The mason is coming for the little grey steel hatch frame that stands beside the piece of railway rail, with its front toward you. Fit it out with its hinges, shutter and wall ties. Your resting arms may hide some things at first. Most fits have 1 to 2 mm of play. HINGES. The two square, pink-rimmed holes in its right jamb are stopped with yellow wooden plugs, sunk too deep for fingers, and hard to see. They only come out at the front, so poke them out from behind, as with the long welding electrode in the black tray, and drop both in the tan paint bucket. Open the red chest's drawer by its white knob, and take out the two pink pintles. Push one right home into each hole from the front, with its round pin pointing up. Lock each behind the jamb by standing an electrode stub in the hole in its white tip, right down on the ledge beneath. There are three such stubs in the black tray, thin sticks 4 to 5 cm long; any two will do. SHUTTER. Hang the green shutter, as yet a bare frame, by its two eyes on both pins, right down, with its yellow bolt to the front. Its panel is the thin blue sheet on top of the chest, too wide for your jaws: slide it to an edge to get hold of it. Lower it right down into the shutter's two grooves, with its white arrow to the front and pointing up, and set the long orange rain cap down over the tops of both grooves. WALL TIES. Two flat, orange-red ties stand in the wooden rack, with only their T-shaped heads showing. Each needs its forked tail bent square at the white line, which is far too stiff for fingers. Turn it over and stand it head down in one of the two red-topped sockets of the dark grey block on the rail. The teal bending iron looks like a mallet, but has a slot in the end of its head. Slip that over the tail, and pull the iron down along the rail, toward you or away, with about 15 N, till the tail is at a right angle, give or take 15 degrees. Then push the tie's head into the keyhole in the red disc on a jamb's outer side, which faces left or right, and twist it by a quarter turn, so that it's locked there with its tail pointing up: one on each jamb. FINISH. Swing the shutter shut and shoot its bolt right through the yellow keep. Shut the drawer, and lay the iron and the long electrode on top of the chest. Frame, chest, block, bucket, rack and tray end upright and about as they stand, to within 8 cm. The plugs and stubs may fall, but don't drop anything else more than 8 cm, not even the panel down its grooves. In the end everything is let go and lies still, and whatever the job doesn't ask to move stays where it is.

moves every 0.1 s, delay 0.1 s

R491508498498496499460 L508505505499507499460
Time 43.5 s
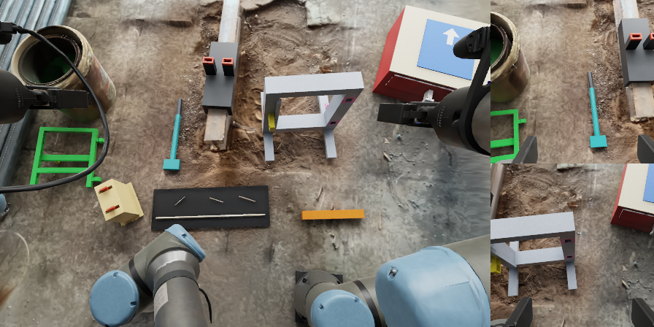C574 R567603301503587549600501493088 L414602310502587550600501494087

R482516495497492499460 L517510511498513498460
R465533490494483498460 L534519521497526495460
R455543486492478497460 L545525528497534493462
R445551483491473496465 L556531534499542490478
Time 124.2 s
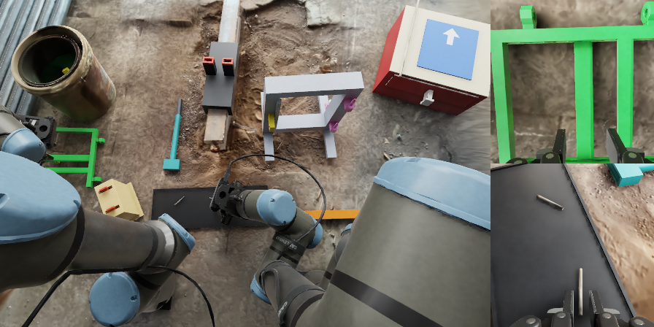C574 R471703277445582517529500596017 L338684312482598499506500400039

hold
R500502500
hold
R500502500
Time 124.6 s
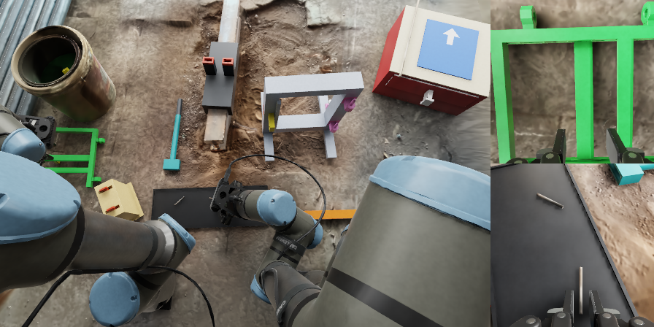C574 R471704277445582517529500596017 L338684312482598499506500400039

hold
R500502500
hold
hold
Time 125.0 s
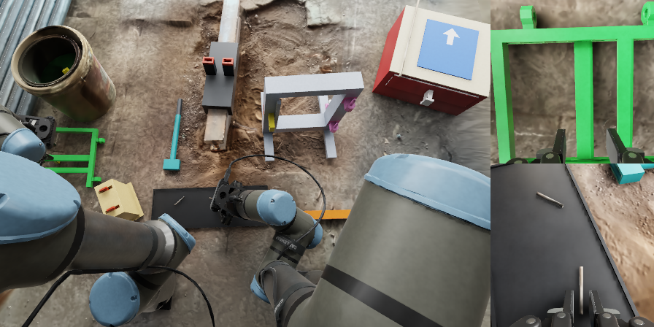C574 R471704277445582517529500596017 L338684312482598499506500400039

R500501500
R501502500
R500500500
hold
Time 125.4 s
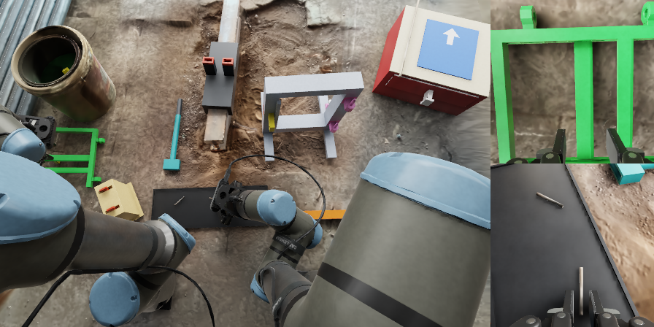C574 R471705277445582517529500596017 L338684312482598499506500400039

R500499500
R499498501
R499497501
R498498501
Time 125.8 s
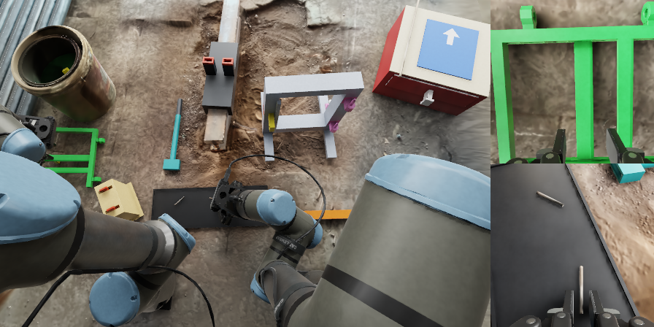C574 R471704277445582516529500596017 L338684312482598499506500400039

R499498501
R499499501
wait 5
R501501499500500501494
R502501498500500501494
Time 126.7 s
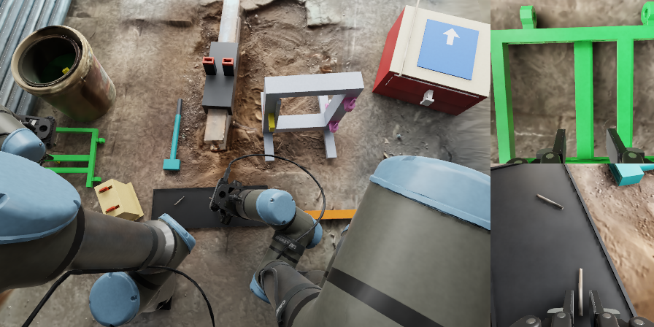C574 R470704277445582517529500596017 L338684312482598499506500400039

R502502498500500500494
R502501499
hold
hold
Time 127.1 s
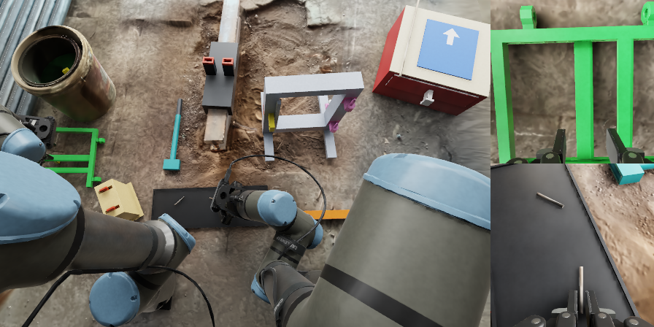C574 R471704277445582517529500596011 L338684312482598499506500400039

R500500499500500500489
R500500500500500500489
R500500500500500500490
hold
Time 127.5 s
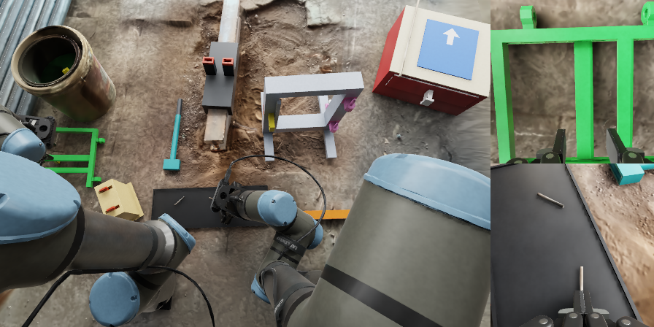C574 R471704277445582517529500596001 L338684312482598499506500400039

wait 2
R500489500
R500477500
R495463509494503506499
R491459517487507511499
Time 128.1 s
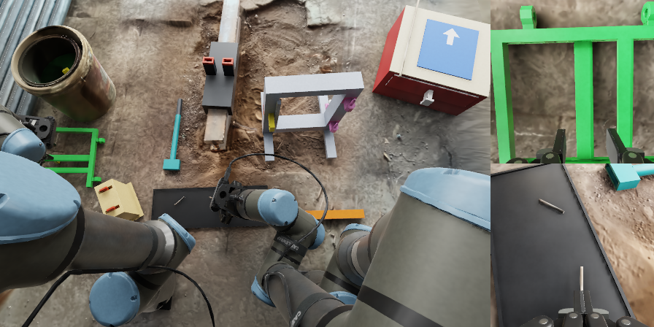C574 R471699277445582516530501596001 L338684312482598499506500400039

R486451534481511518499
R484446543479513521499
R484443553480512522499
R486444553482509521499
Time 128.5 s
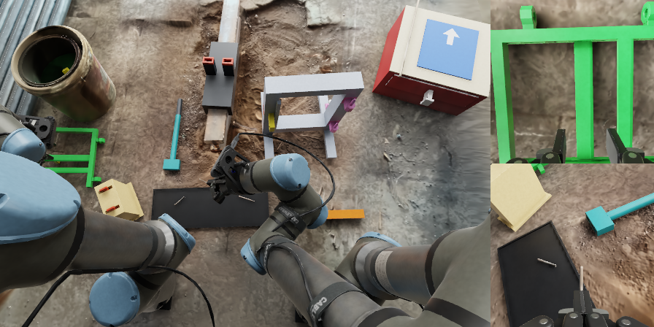C574 R466681289429570507538529588001 L338684312482598499506500400039

R487443553485506520499
R488442552487504520499
R492442552485503516499
R495443553483502512499
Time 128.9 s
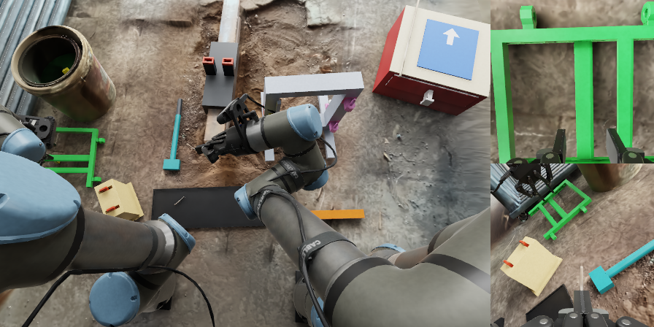C574 R461660308414551501534555576001 L338684312482598499506500400039

R504455556475505503499
R510468559469507496499
R520487559463510487499
R524498555462510484500
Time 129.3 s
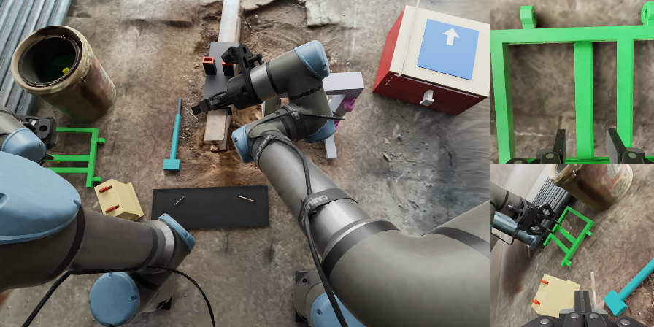C574 R462644329413548491537577552000 L338684312482598499506500400039

R534510549463511477500
R540514546465511474500
R554519536466511471500
R563521529466511472500
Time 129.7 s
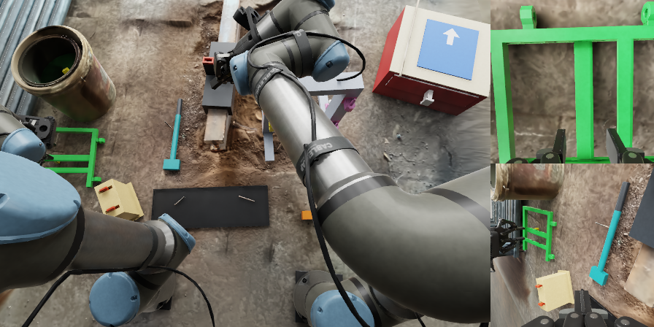C574 R475647347427564476564576508000 L338684312482598499506500400039

R572523520470509475500
R574523518474507478500
R576523514479505481500
R576522513481503482500
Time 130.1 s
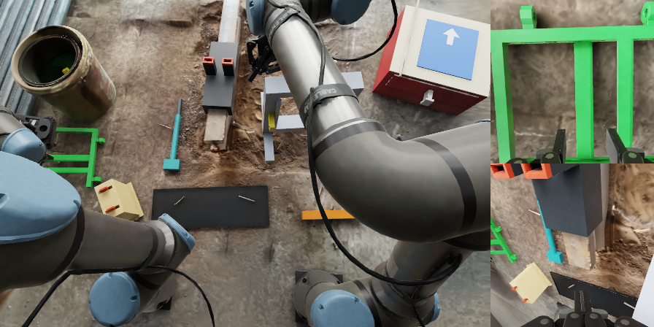C574 R500655354445572458584549476000 L338684312482598499506500400039

R577522512483501484500
R577522512483500485500
R577522510484498486500
R576522509485497487500
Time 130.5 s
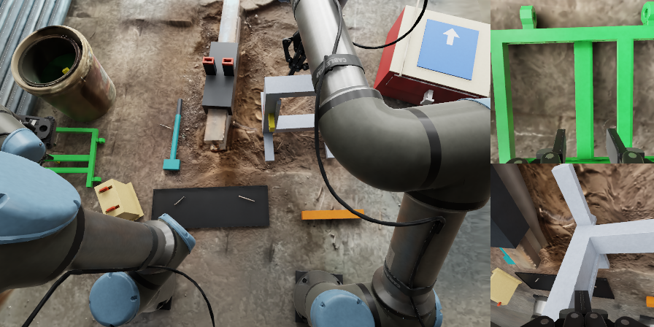C574 R528662359460571443591525467000 L338684312482598499506500400039

R575522504485496489500
R574523501484496491500
R558523492485496494500
R543523487487496496500
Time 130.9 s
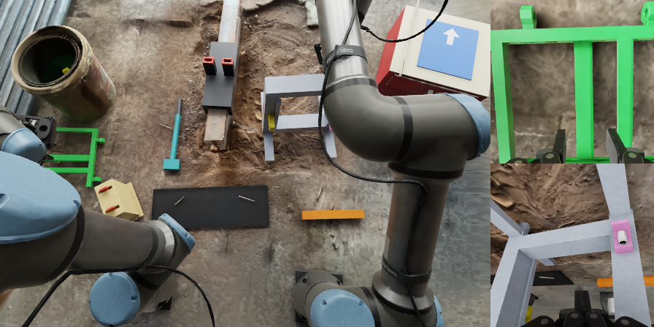C574 R555670360472563428595506468000 L338684312482598499506500400039

R518520482492498498500
R506519484496499499500
R498511489
R499504496
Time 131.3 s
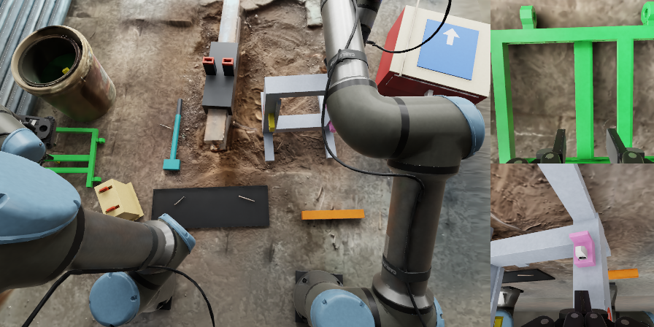C574 R562677355476556421596500471000 L338684312482598499506500400039

hold
hold
hold
R501491506500500500517 L510502505499501500472
R503482512500500500517 L520504510499503499472
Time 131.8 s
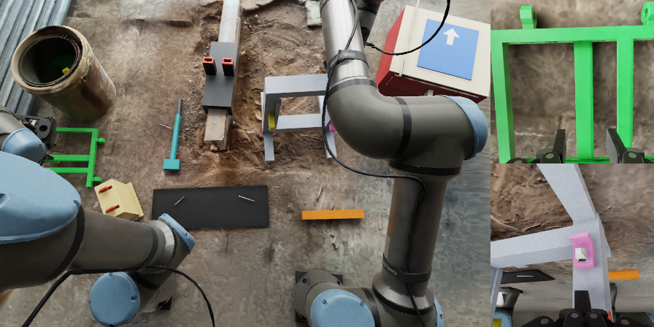C574 R562677354476556421596500471000 L338684312482598499506500400039

R498476521506498501516 L542507520498506498473
R492478523511496502500 L555510525497509496490
R468477520518493504500 L567511531497511496500
R450475514522491505500 L568512532497511496500
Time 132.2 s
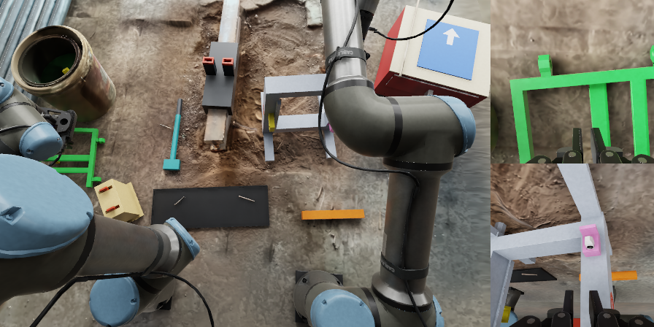C574 R560669361477563426596504474017 L353686319485599498498497400011

R432475501523490507500 L570512534497511497500
R429477494522491508500 L571512534497511497500
R426478488521490509500 L570511533498512497500
R425478487523489510500 L571511532498512496500
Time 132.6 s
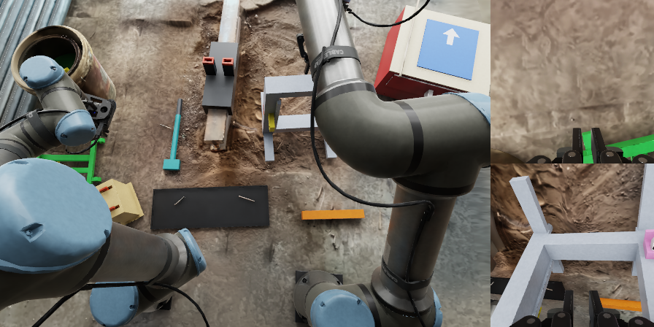C574 R537660362478579443598519488017 L378691331489599496484494401012

R425478485525484513500 L570512532498511497500
R425478483527482516500 L570513532498511497500
R429479481527476520500 L558518526498509499500
R433480479526473523500 L548523520497508500500
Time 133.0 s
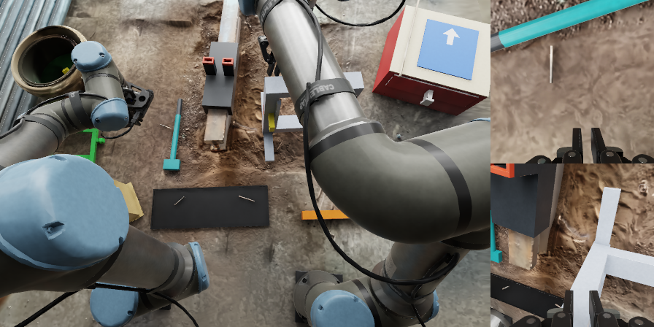C574 R510652356472590466592535516017 L403695343492600495470493405012

R442483474525470525500 L526527511498504501500
R447485470524470525500 L514527507
R456489460523470526500 L503526501
R460492453523471527500 L502525500
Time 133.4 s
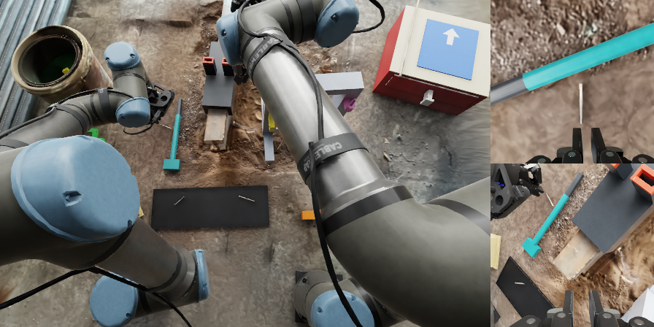C574 R489646346453586481564548560017 L413704347491599494465491407012

R474505439520476524500 L501515499
R483514431518481520500 L501507500
R499529428514488511500
R507535432513493505500
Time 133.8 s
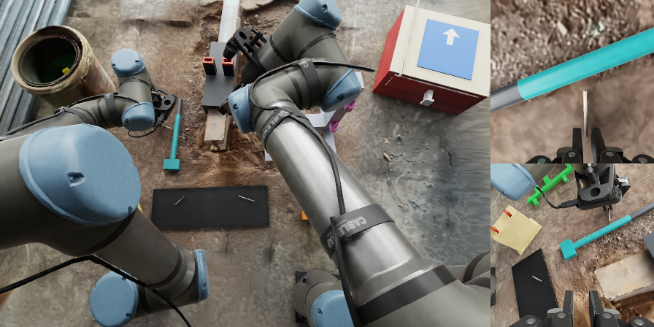C574 R480648324435574485529543585017 L413708347491599494465491407012

R515544438511498498500
R518548441510500495500
R522552445509501492500
R523553446510502492500
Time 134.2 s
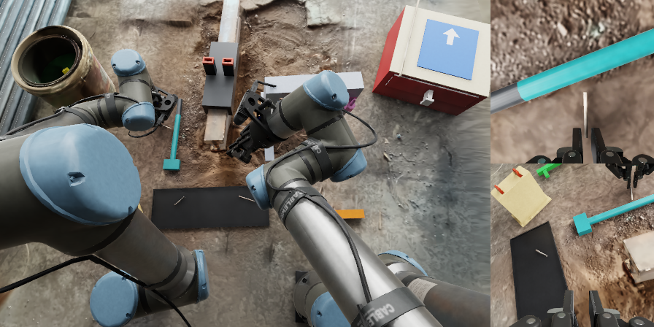C574 R485664301437577493527530592017 L413709347491599494465491407012

R524555450513501491500
R523557452515501491500
R520552462514500492500
R515546471513499494500
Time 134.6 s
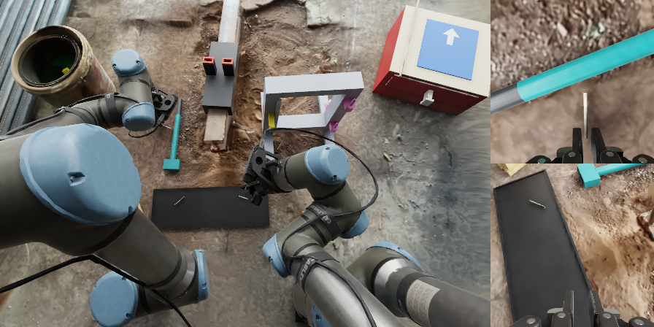C574 R494684283445583507530512595017 L413709347491599494465491407012

R509536484508499496500
R505532491505499497500
R502525498
R501523498
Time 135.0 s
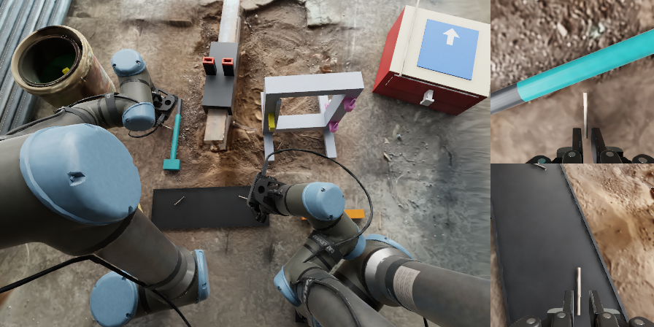C574 R497697278449585515529500596017 L413709347491599494465491407012

R501514499
R501507499
hold
hold
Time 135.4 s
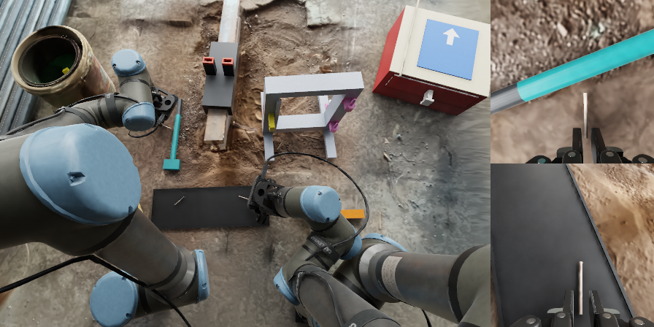C574 R497701277449585516529500596017 L413709347491599494465491407012

R500502500
R500503501
R500503501500501500500
R500503500
R500502500
R500503500
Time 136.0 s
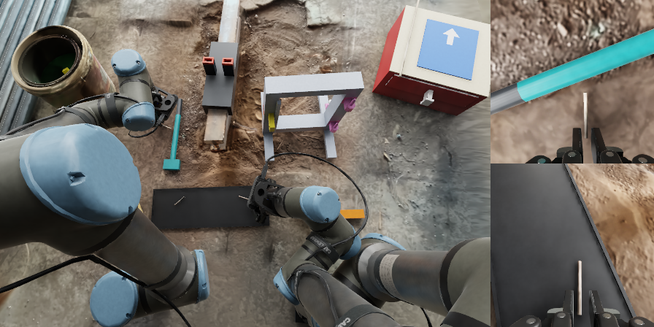C574 R497702277449585516530500595017 L413709347491599494465491407012

R500503500
R500503500
R500502499
hold
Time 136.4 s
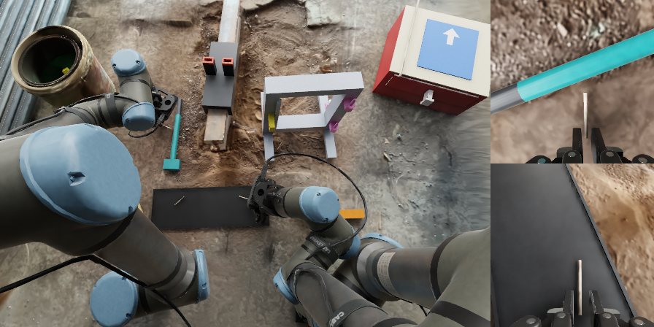C574 R497703277449585516530500595017 L413709347491599494465491407012

R500501500
R500502500
hold
hold
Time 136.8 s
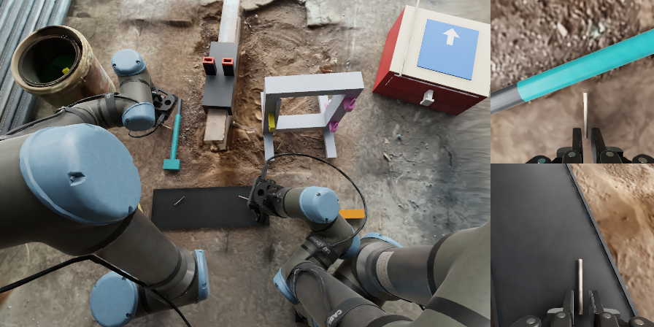C574 R497704277449585516530500595017 L413709347491599494465491407012

R500501500
hold
R500502500
hold
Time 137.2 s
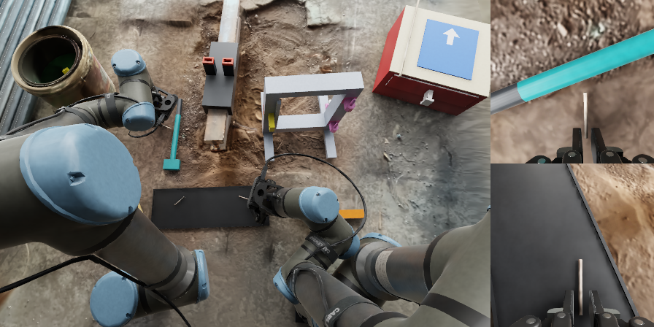C574 R497704277449585516530500595017 L413709347491599494465491407012

hold
R500501500
R500502500
R500502500
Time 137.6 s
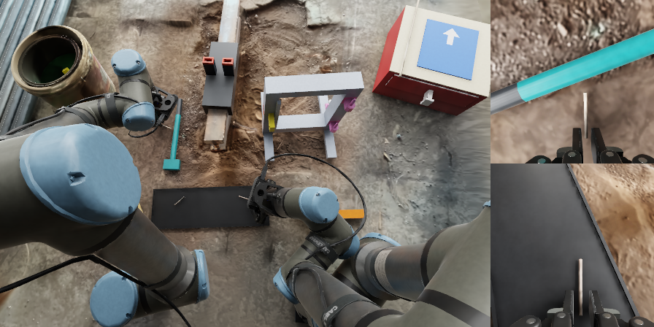C574 R497704277449585516530500595017 L413709347491599494465491407012

hold
R500501500
hold
R500502500
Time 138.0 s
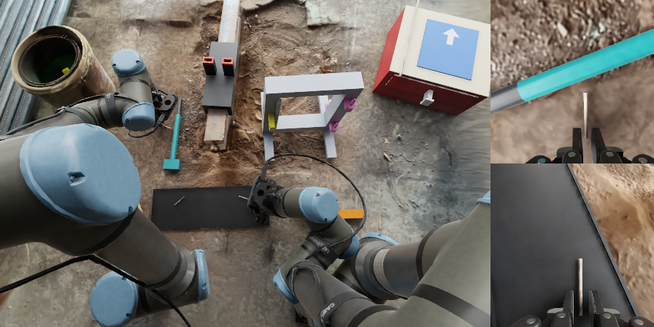C574 R496705277449585516530500595017 L413709347491599494465491407012

R500500500
hold
R500499500
hold
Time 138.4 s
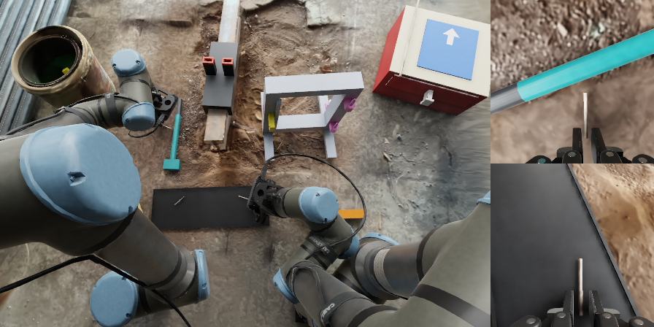C574 R497705277449585516530500595017 L413709347491599494465491407012

hold
hold
hold
R500499500500500501494
R500499500500501501494
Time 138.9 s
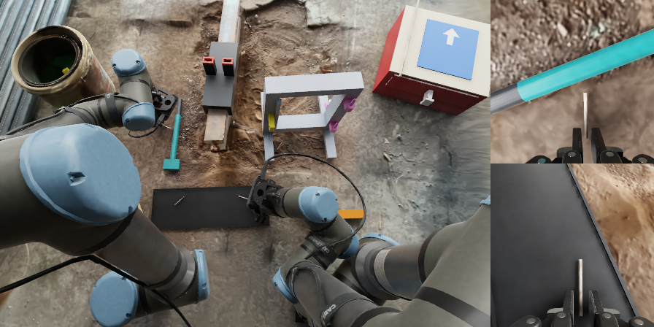C574 R496704278449585516530500595017 L413709347491599494465491407012

R500500500500501500494
hold
hold
hold
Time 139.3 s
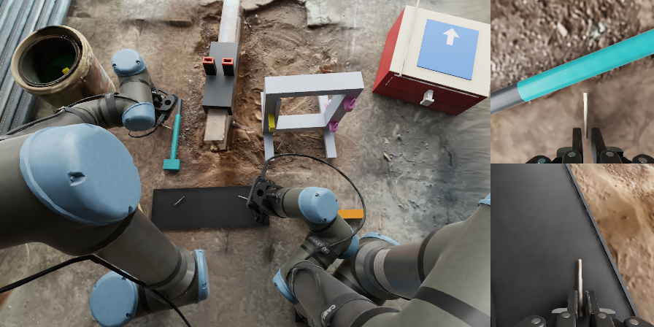C574 R496705278450585516531500595011 L413709347491599494465491407012

R500500500500500501489
R501500500500500500489
R501501500500500500490
hold
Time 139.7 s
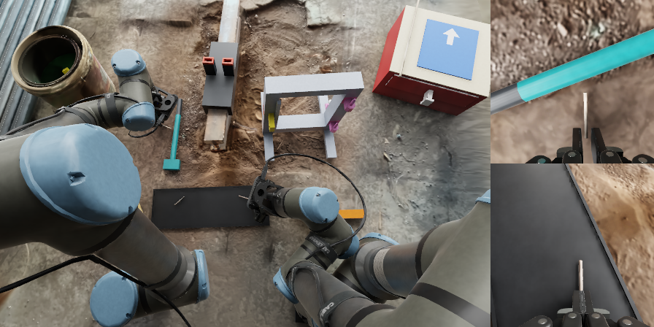C574 R496704278449585516531500595003 L413709347491599494465491407012

hold
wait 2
L499501499499500501500
L499501499500501502500
L499502499
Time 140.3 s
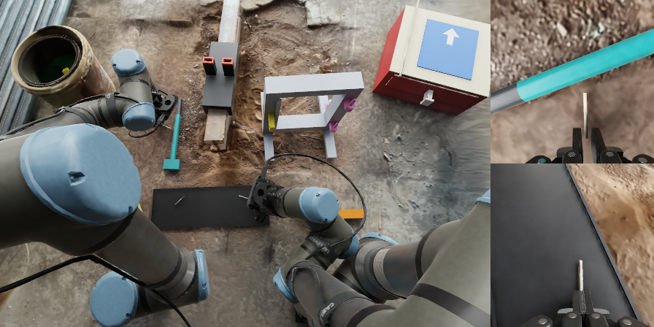C574 R496704278449584517531500595002 L413709347491599493465490407012

L500502499
L500502500
L500503499
L500503500
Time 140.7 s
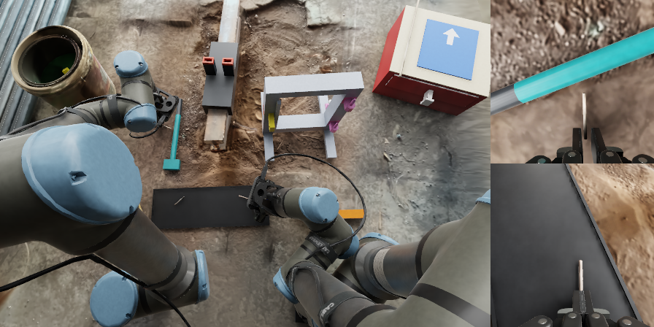C574 R496704278449584517531500595002 L413709347489599494464490407012

hold
hold
L500501500
hold
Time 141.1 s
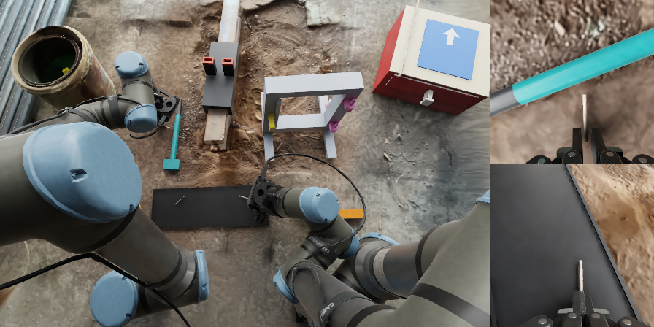C574 R496704278449584517531500595002 L413710347489599494464490407012

L500502500
hold
hold
L500501499
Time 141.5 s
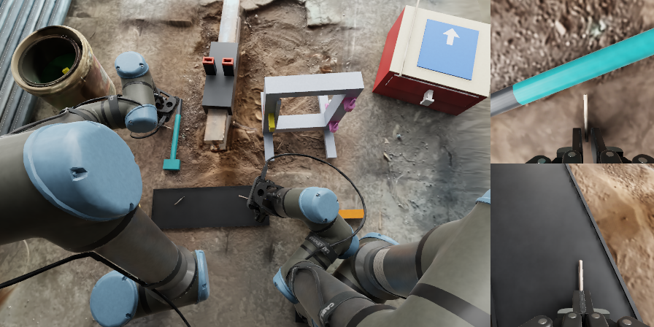C574 R496704278449584517531500595002 L413711347489599494464490407012

L500502499
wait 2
L500500500
hold
L500499500
L500498500
hold
L500498501
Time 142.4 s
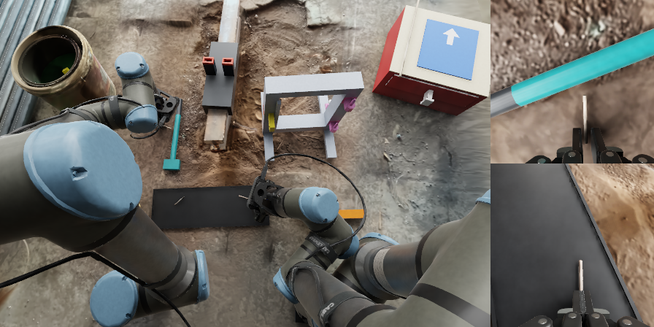C574 R496704278449584517531500595002 L413711347489599493464490407012

L501498502
L501498502
L500498501
hold
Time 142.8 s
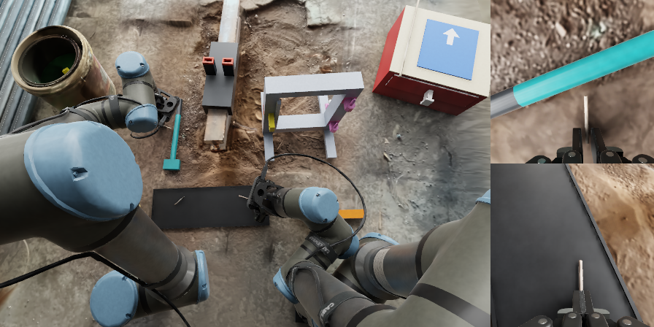C574 R496704278449584517531500595002 L413710347489599493464490407012

hold
L500500501500499500488
L500500500500499500488
L500501500500500500488
hold
